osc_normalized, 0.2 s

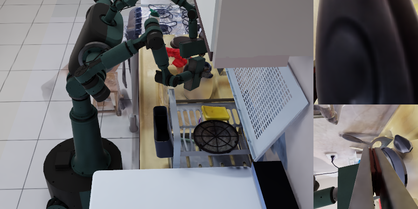R 704 -111 171, 63 72 -28, -18 -22 -96, 0. L 673 46 81, 7 -25 -97, 93 37 -3, 59. Base. Head 20 49. Camera 378 -1678 1270, 4 76 -64, 100 -5 0

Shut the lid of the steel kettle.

[0.000, 0.000, 0.000, 0.000, 0.000, 0.000, 1.00, 0.001, -0.007, -0.034, 0.016, 0.018, 0.000, 0.55, 0.000, 0.000, 0.000, 0.000, 0.000]
